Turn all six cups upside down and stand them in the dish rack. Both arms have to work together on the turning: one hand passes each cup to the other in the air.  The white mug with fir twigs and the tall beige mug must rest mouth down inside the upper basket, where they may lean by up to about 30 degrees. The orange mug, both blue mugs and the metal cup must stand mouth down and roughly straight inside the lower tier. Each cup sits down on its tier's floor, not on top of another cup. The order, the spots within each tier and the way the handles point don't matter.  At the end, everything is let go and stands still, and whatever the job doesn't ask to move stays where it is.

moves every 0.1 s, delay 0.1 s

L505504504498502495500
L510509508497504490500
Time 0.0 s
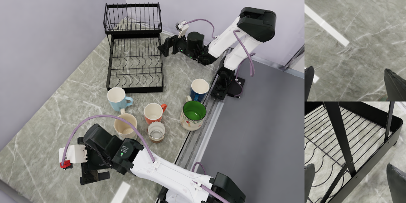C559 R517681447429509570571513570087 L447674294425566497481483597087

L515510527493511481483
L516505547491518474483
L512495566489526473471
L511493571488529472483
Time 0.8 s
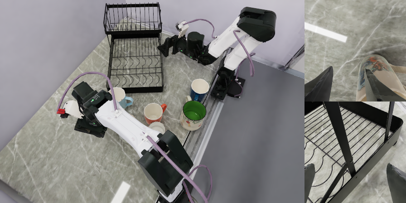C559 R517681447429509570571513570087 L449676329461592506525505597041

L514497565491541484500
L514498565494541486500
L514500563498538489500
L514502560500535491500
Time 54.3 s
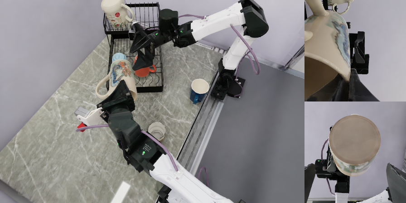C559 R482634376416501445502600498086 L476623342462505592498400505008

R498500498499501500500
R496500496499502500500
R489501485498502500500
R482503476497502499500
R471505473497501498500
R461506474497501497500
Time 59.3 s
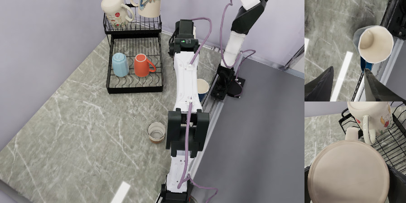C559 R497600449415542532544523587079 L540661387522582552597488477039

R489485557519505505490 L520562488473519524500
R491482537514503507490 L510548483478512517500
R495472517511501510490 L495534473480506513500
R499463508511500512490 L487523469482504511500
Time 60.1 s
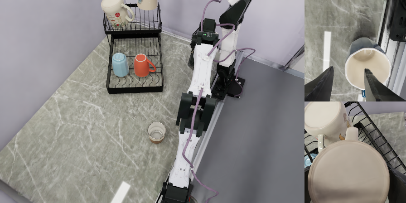C559 R493607463419545539549513586079 L551671393519588544593499463039

R501465504509500512490 L486525469482502509500
R502469501508500510490 L488521470483501507500
R502472498506499509490 L491514472486501505500
R501479496505499506490 L493509476488500503500
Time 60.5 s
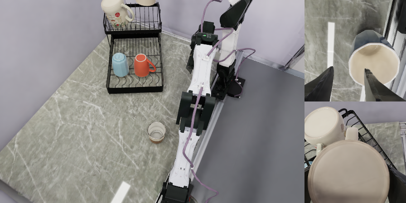C559 R493601465417537542549511587079 L548676390513592537592502461039

R500488497502499504490 L495505480490500502500
R498498500 L497504484492500501500
R497504501 L499502489495500501500
R497506501 L500501493
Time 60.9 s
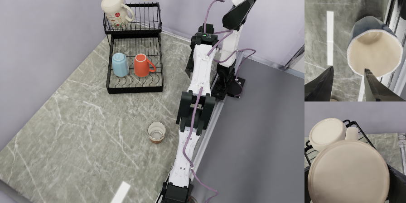C559 R494597464415531542547511588079 L547677386512595530592501461039

R498506502 L500500497
R498506502
R498506502
R498506502
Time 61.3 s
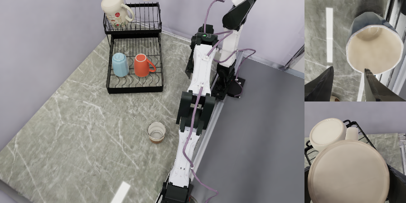C559 R494597464415531542547511588079 L547677385511595528592501461039

R498506502 L501498500
R498506502 L501496501
R498506501 L501495502
R498505501 L500495502
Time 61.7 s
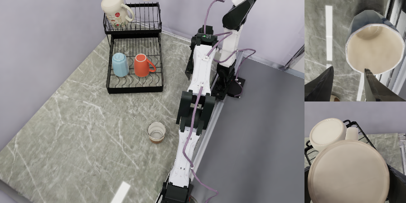C559 R494597464415531542547511588079 L547678385511596527592501461039

R498505501 L500495502
R498505501 L501495502
R499504501 L501495502
L501495502
L500496501
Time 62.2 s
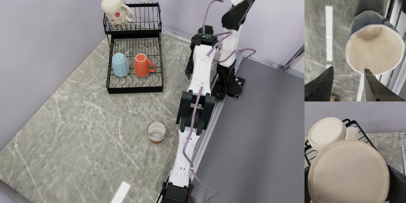C559 R493598465415532542547511587079 L547678385511595528592501461039

L500496501
R500496500502500502490 L500499502
R498492501504500505490 L499504503
R500498502505500508490 L499522505498500500500
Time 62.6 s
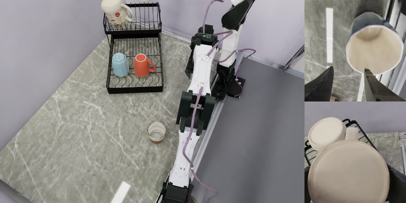C559 R493599465415532542547511587079 L547677386512595530592501461039

R503502501506499512490 L499539507496500500500
R509509498507499515490 L499549504495500501500
R512506497508500518490 L499554503496500501500
R510509496509500518490 L498546499495500501500
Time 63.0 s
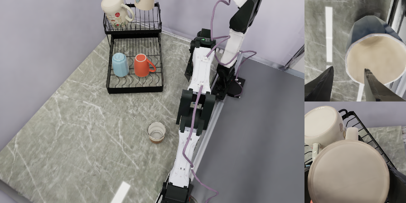C559 R493611466415533541547513587079 L547685386511596527592500461039

R505515497508499517490 L497533496495500501500
R502522498506499513490 L498515500498500500460
R502529499505499509490 L498511500498500500460
R502523499504500506490 L498504496497500500474
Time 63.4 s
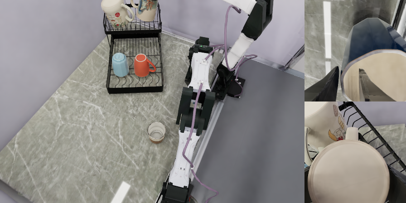C559 R496628465413528542547516587079 L547693385510596524592500461005

R503515498503500505490 L498497492496500500495
R504503496503500504490 L497485494497501500495
R504503494501499502490 L496472496498502501495
R504503495 L495456508508507502495
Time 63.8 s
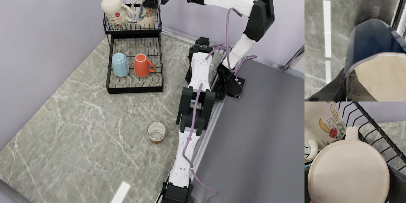C559 R496632465413525543547516587079 L546691384510597523592500461006

R503503496 L493450519517512504495
R503503496500499500514 L481452515524519509495
R503503496500499500509 L471443513532525513495
R506504493499499499508 L457434505537528517495
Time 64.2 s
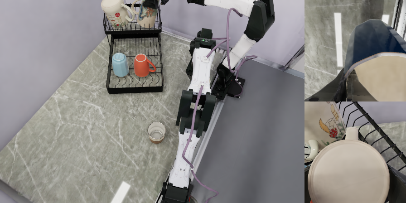C559 R496631465412522543546515587085 L544680385510593535585510448006

R510511490496499495500 L447426504541530520495
R517513483492496493500 L440428503543529524495
R522513476488494491500 L438435500542528527495
R528505464480487495500 L440444495541527529495
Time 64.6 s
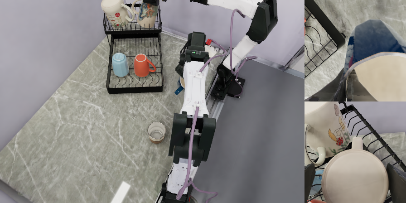C559 R499626462411518541544515589086 L526661378509578562565543437006

R532494452473481499500 L443446493541527530495
R532488441464477504500 L448445490543527530495
R530487431458475506500 L453442487545528530495
R519499424453476505500 L458440484547527529495
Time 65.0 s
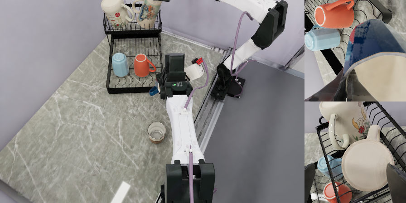C559 R507618453405516526530532590086 L508654369505561579542571443006

R510509422451478503500 L461439480548527529495
R494524422450479499500 L464439477547525528495
R482536425450479496500 L466439474546524527495
R469539425452478495500 L466445473540520524495
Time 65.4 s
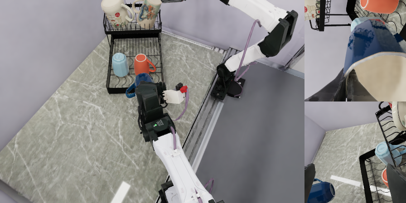C559 R510613432400509500506564576086 L490645357507531595519593468006

R464540429455479494500 L465451472534517522495
R461538430457479493500 L472465481523510516495
R458538433460479492500 L478479489514505511495
R457540435462478490500 L492488500508505507495
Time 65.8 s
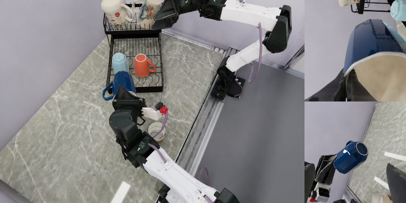C559 R499622405406503467488590541086 L473636346507505600504600495006

R457542436464478489500 L499495505504506504495
R460545439468480487500 L499496505503504502495
R463547440472481485500 L497496504502503502495
R473546456481487484500 L496497504502502502495
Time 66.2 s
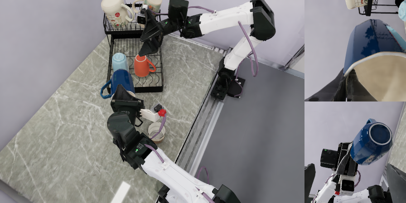C559 R486633384417497445490599508086 L474635346511503599502600497006

R481545470489492485500 L496497504502502502495
R490533487495497488500 L496496504502502502495
R495525494498499491500 L498495503502501502495
R496523496499500491500 L500493501502501502495
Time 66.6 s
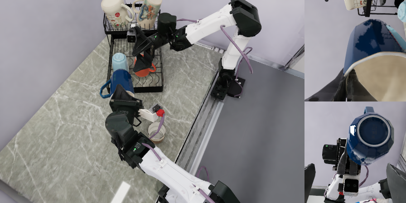C559 R482639378421496439495600500086 L473636347512503599502600497006

R496524496499500490500 L500493500
R496525496499500489500 L500495500
R496526496499500489500 L500496500
R496525497499500490500 L499497500
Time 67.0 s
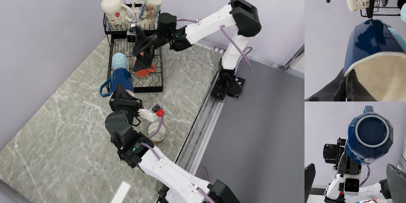C559 R482639377421495439495600499086 L473635347513502599501600498006

R497523499500501491500 L499497500
R498517501500501493500 L499497500
R500511501500501495500 L499498500
R500505501
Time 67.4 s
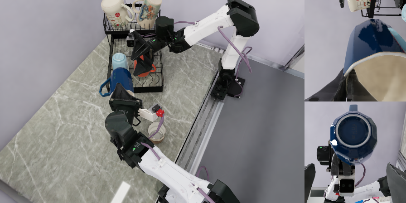C559 R482644377421501438503600498086 L473634348513501599500600499006

hold
hold
R500498500
R500498500
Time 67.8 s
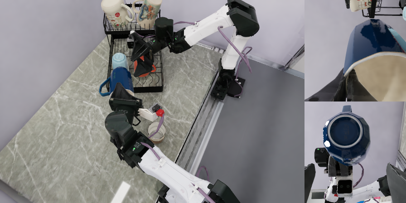C559 R481645377421503439505600498086 L473634348513501599500600499006

R500498500
R500497500
R500498500
R500497500
R500497500
R500497500
R500497500
R500498500
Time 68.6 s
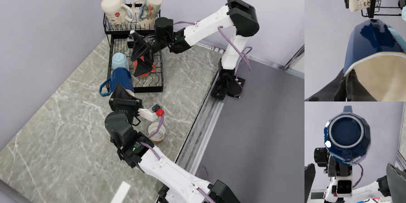C559 R481645377421503439504600499086 L473635348513501599501600498006

R500498500
R497497498500501500500
R493497497500503500500
R483495487501503500500
R473493477
R464493471
R460494471501501500500
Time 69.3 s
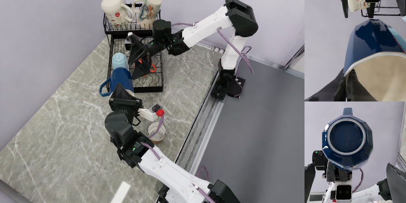C559 R476644370421503439504600499086 L473635348513501599501600498006

R464496477
R469496482500501500500
R479495489
R487494493
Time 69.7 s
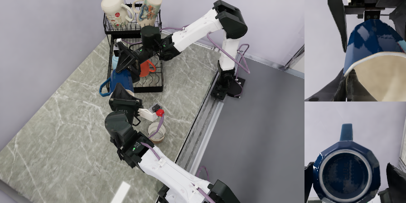C559 R468645363421503438504600500086 L473635348513501599501600498006

R492494497
R494493499
R494493500500500501460
R495494500500500501460
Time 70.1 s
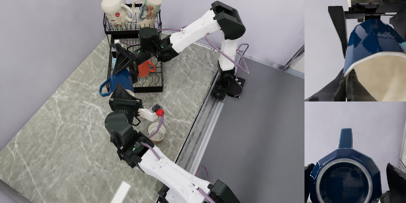C559 R467645362421503439504600500081 L473635348513502599501600498006

R495495500500500501460
R496496500500500500460
R497497500499500500460
R498497501499500500460 L502499501
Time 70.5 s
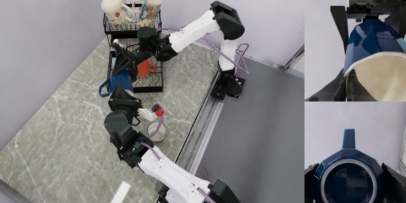C559 R466644362421503438503600501073 L472634347512501599501600498006

R500487501498500504490 L505513498497502495515
R502476500497500507490 L508525495493504490515
R501480502498500506490 L509528483492503488534
R501482504499499505490 L510531471491502485522
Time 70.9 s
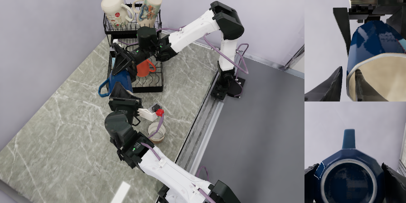C559 R466644362421503438503600501073 L473633346513501599501600499024

R499491515505502503490 L504542463486494476515
R496501525510505501490 L501553462482488467500
R496510536525511500490 L500566469476479458500
R497513546537517500490 L498577474471472451500
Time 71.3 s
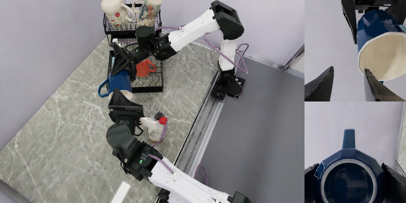C559 R464648365420511441508599508073 L474633335504504600510599495039

R501507552548520501490 L499580478467467451500
R506497553553520503490 L503576479466465454500
R509490556556518503490 L508570479465465459500
R509491558558518502490 L511570477464465461500
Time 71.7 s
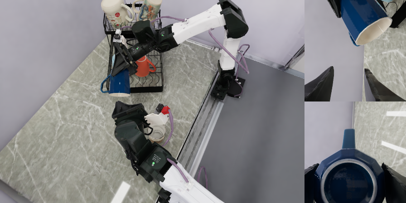C559 R464654378413537467517585549073 L476645332485529595546587481039

R510497559558517497490 L516571478461467462500
R512501559558517494490 L520570479460469463500
R513500554556516491490 L525572481457472462500
R511497552554516490490 L529570480457474463500
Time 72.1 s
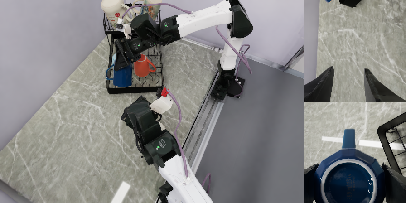C559 R466658392414551499530552580073 L482655332479556580571565473039

R506497543548516490490 L532565480457476463500
R501501535542516490490 L536561481457479463500
R497504520528511493490 L535555483460482466500
R495503508516506497490 L535552486462485468500
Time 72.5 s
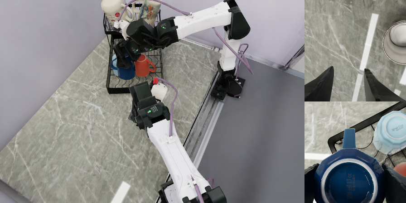C559 R467661400424555534544505590073 L489672334492588548593524472039

R496494505507504501490 L528542486470490476500
R496486505504503504490 L522530487478495482500
R496482504502503506490 L518516485486498489500
R497484503502502506490 L516509485490499492500
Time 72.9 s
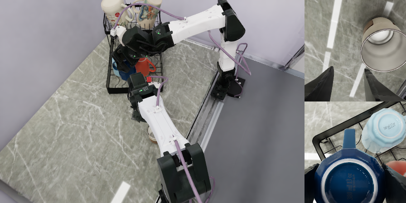C559 R466664401426556538545499589073 L492681336502595531597505476039

R498486503501502505490 L515508484491500493500
R498486502501502505490 L515508483491500493500
R498486502501501505490 L515508483491500493500
R497487501501501505490 L515508483491500493500
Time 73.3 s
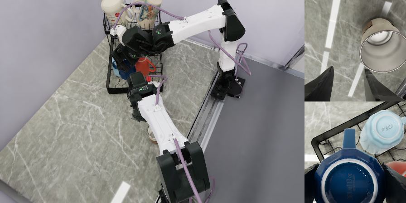C559 R466663402426555540546498589073 L492681336503595530597504476039

R497488500500500505490 L513508484492500493500
R498489500500500504490 L510507487493500495500
R499491500499500503490 L506506490495500497500
R501492500 L503505493496500498500
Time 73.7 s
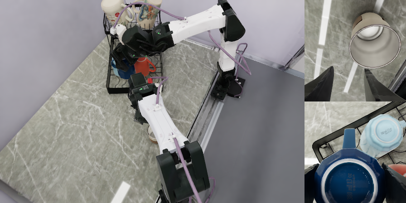C559 R465662402425553540547499588073 L495682333508597525597498476039

R501493500 L502503496
R501494500 L501503498
R501496500 L500502499
hold
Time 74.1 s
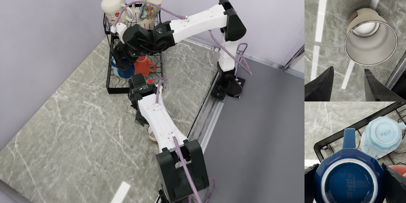C559 R466660402424552540547500588073 L496683332509597523597496476039

hold
R500502500
R500502500
R500502500
R500502500
R500502500
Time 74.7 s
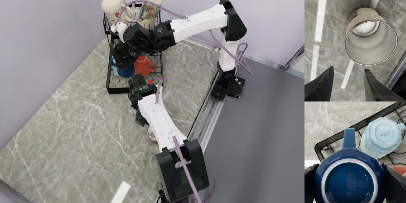C559 R466659402424551540547500588073 L496683332510597522597496476039

R500502500
R500503500
R500503500
R496502500500500502490 L497502505503500501500
R491502499500500505490 L496505509505500502500
R487514500500500507490 L495517512506500503500
R484527500500500508490 L494526514507500503500
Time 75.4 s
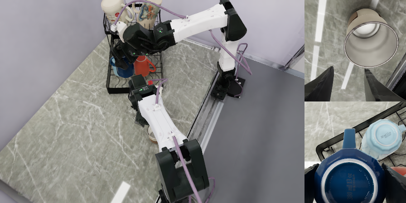C559 R465658402423550540547501588073 L496685332509597523597496476039

R489550501501500505490 L495534512506500503500
R495568501 L496538510505500502500
R498576501503500498490 L497536508503500502500
R500577502503500496490 L498533505501500501500
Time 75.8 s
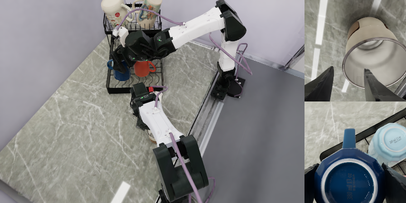C559 R462666401419544539546506588073 L496696332509597524597497476039

R503566503503500495490 L499521503501500501500
R505554503503500495490 L499513501500500501500
R506540503503500495490 L498505502501500501461
R506533503503501495490 L498501503501500501461
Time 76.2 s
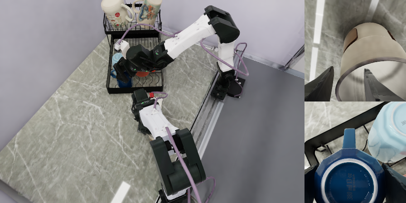C559 R463682401421547539546503589073 L497703331510597522597496476027

R507530504503501495490 L500497499499500500473
R508530504503501494490 L501493495497500499491
R509529504503501494514 L499480496498501501491
R509529504503501494514 L496467498500501503491
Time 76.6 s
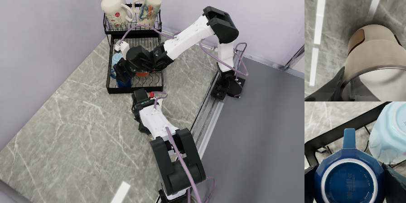C559 R462682401420546539546504589073 L497703330510597522597495476009

R512529503503501492514 L489450512511507512491
R518531503503501490500 L481437525523512522491
R524523496500500489500 L477427533535520532491
R529513489498498490500 L473421537543525538491
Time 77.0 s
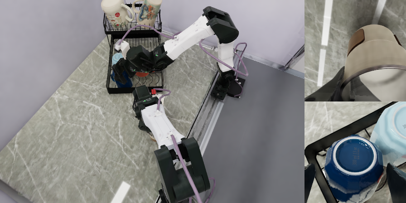C559 R462682402420545540547504588086 L496691333502594533594509468009

R531499478486493495500 L473422538545528540491
R532484469475489501500 L474424536544530540491
R532476465461485504500 L476421538544532541491
R531476463453482505500 L477416539546533541491
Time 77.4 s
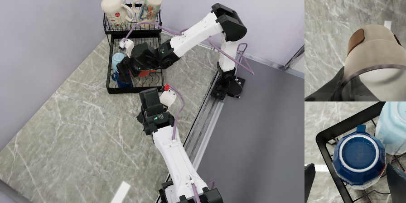C559 R467676396417546531542516589086 L491675339490575565577547457009

R531482465449481502500 L478411537547534541491
R531487467448480500500 L480405535549535542491
R529486463448478499500 L483403531548535543491
R527481461448476499500 L486403526547534545491
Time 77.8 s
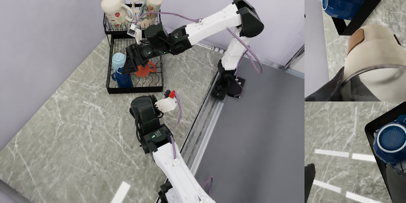C559 R474661390409540495524563574086 L483658348496539592541584466009

R524474462448475501500 L485411521541530542491
R523468464448474502500 L482422518536526539491
R523467467450473502500 L482446512524516527491
R523465469451472503500 L482460507516508518491
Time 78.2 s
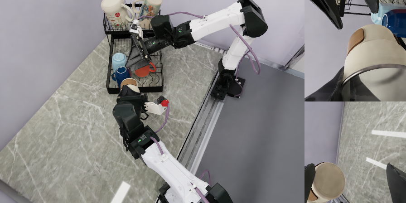C559 R477651384410524464508591541086 L474645354510513599512598486009

R521471474457474502500 L491463503512503513491
R519481478462476499500 L494462501511502511491
R512503486475483495500 L495464500510500510491
R507518493485490492500 L494466500509500510491
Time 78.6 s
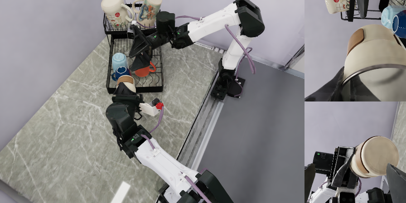C559 R480639378418500443496600505086 L474644355514510599508599489009

R504523497493494491500 L493468500508499509491
R503524499496496491500 L493469500508499509491
R502525499497496491500 L494472499507499508491
R502526500498497492500 L496482499505499505491
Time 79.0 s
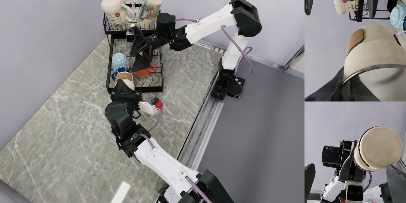C559 R481638377419497441496600500086 L472637355513505599503600495009

R502526500498497492500 L499493499
R502527500499497492500
R502525500499497492500
R501517500499498494500 L500502500
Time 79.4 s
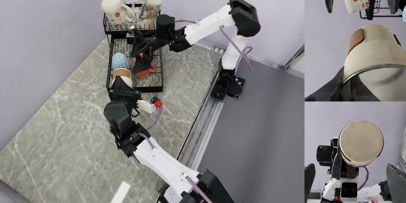C559 R481643377420500440501600499086 L472635355513503599500600497009

R501508499500499497500
R501502499
hold
hold
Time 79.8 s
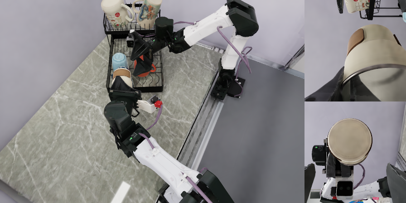C559 R481645377421501439503600498086 L472635355513503599500600497009

hold
hold
hold
hold
